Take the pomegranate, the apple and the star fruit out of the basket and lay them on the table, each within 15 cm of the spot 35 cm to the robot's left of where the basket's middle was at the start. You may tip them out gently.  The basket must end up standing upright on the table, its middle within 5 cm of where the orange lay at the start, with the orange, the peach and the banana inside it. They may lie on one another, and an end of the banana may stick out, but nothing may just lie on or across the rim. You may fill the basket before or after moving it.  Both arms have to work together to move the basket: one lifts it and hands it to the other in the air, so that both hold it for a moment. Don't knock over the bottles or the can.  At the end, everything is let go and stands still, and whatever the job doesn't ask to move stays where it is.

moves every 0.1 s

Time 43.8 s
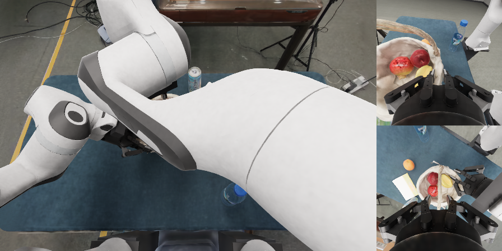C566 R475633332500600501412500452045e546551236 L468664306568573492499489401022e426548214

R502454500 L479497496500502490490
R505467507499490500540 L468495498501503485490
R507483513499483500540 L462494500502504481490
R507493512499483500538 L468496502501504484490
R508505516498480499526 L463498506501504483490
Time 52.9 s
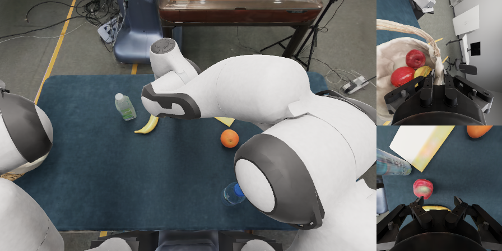C566 R484691357501600500505500400085e543570272 L336649306481558421469420449022e421570273

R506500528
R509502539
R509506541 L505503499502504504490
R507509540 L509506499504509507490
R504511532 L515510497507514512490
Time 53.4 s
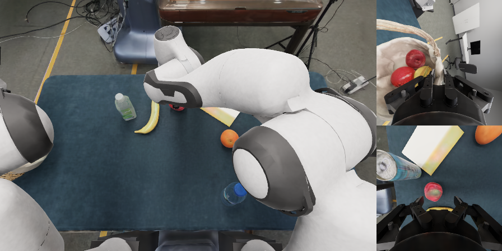C566 R487689368501600500505500400085e543574276 L336649307477558422469420449022e422569272

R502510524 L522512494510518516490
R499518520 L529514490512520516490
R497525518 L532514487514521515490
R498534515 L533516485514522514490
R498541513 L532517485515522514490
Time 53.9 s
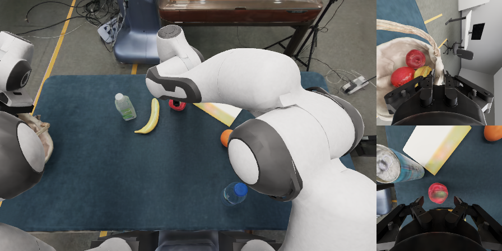C566 R486694372500600498504498400085e543580281 L341653308447555436475417450022e428559259

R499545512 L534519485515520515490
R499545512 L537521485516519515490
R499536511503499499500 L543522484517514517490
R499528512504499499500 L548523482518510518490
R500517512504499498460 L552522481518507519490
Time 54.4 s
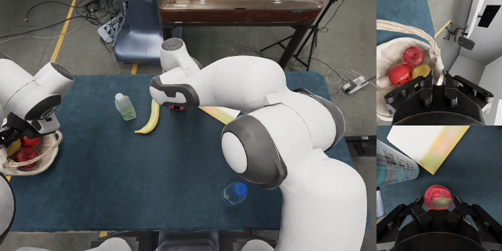C566 R486707372498600496503496400083e541586285 L352658303425547453487420441022e430552246

R501509512504498498460 L553521482517505521490
R501505511504498497460 L553516482514504523490
R502504511504498497460 L551512483512504525490
R502506509504499497460 L549510486509504526490
R503506509503499497460 L547511488508504527490
